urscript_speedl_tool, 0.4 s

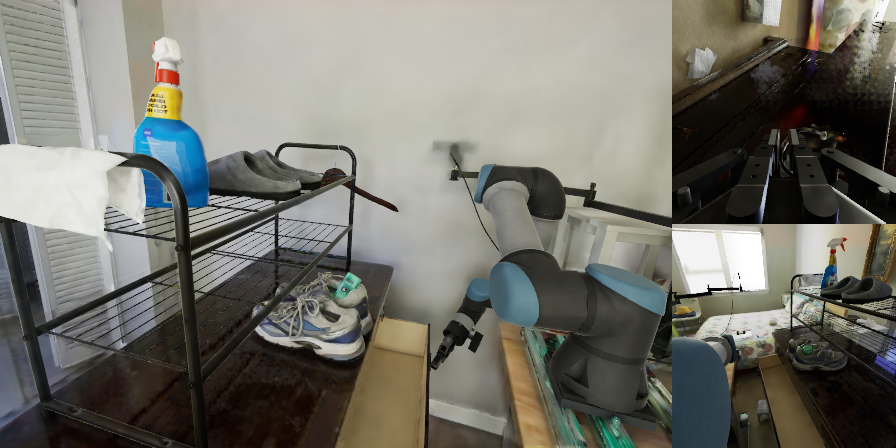R 361 700 907, -65 44 -62, -14 -87 -48, 9. Camera 447, 1 26 96, 100 -5 0

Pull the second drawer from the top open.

speedl(in_tool([0.025, 0.000, -0.012, 0.00, 0.00, 0.00]), a=5)
rq_move(254)
